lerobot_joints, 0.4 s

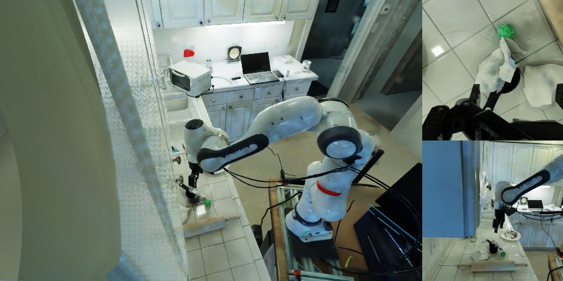R joints -4 1 -5 -124 3 125 2, 534 -73 198, 1 2 -100, 22 98 2, 84. Camera 419 492 1012, 6 -72 -69, -100 -9 0
{"j1.pos": -4.0, "j2.pos": 1.0, "j3.pos": -4.6, "j4.pos": -124.1, "j5.pos": 2.5, "j6.pos": 125.4, "j7.pos": 2.4, "grip.pos": 100}

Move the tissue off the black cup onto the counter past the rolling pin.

{"j1.pos": -4.2, "j2.pos": 4.1, "j3.pos": -4.9, "j4.pos": -120.5, "j5.pos": 1.1, "j6.pos": 124.7, "j7.pos": 4.2, "grip.pos": 100}
